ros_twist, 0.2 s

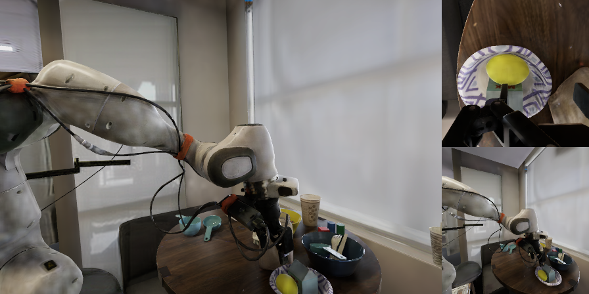R 527 -131 98, 19 -1 -98, 3 100 0, 74. Camera 167 -556 418, 45 89 -6, 89 -45 -3

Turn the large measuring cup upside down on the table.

twist: {linear: {x: -0.029, y: 0.130, z: 0.059}, angular: {x: 0.00, y: 0.00, z: -0.02}}
gripper: {position: 0.050}
